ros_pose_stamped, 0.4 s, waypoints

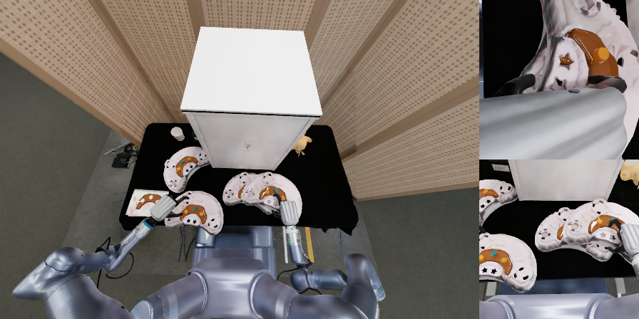R 285 -220 117, 34 48 -81, 93 -7 35, 71, tips 4 91 125, -6 149 141, -14 88 86, -30 82 72, -47 87 67. L 271 250 128, 1 -58 -82, 89 -37 28, 74, tips -14 93 131, -8 153 141, 8 84 88, 24 83 75, 41 91 65. Camera 222 -24 901, 37 -1 -93, 0 -100 2
right_pose: {position: {x: 0.2849, y: -0.2196, z: 0.1171}, orientation: {x: -0.664, y: -0.681, z: -0.305, w: 0.049}}
right_gripper: {position: 0.0708}
right_thumb: {thumb_x: 0.0035, thumb_y: 0.0912, thumb_z: 0.1245}
right_index: {index_x: -0.0057, index_y: 0.1489, index_z: 0.1408}
right_middle: {middle_x: -0.0137, middle_y: 0.0882, middle_z: 0.0857}
right_ring: {ring_x: -0.0295, ring_y: 0.0820, ring_z: 0.0725}
right_little: {little_x: -0.0470, little_y: 0.0873, little_z: 0.0665}
left_pose: {position: {x: 0.2708, y: 0.2499, z: 0.1278}, orientation: {x: 0.814, y: 0.495, z: -0.151, w: 0.263}}
left_gripper: {position: 0.0743}
left_thumb: {thumb_x: -0.0138, thumb_y: 0.0929, thumb_z: 0.1311}
left_index: {index_x: -0.0083, index_y: 0.1525, index_z: 0.1407}
left_middle: {middle_x: 0.0083, middle_y: 0.0841, middle_z: 0.0884}
left_ring: {ring_x: 0.0238, ring_y: 0.0835, ring_z: 0.0748}
left_little: {little_x: 0.0409, little_y: 0.0910, little_z: 0.0651}

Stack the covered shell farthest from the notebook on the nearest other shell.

right_pose: {position: {x: 0.2937, y: -0.1415, z: 0.1136}, orientation: {x: -0.626, y: -0.717, z: -0.294, w: 0.081}}
right_gripper: {position: 0.0272}
right_thumb: {thumb_x: 0.0035, thumb_y: 0.0908, thumb_z: 0.1250}
right_index: {index_x: -0.0057, index_y: 0.1491, index_z: 0.1408}
right_little: {little_x: -0.0470, little_y: 0.0873, little_z: 0.0666}
left_pose: {position: {x: 0.2708, y: 0.2501, z: 0.1277}, orientation: {x: 0.815, y: 0.495, z: -0.151, w: 0.263}}
left_gripper: {position: 0.0802}
left_thumb: {thumb_x: -0.0138, thumb_y: 0.0932, thumb_z: 0.1308}
left_index: {index_x: -0.0082, index_y: 0.1521, index_z: 0.1408}
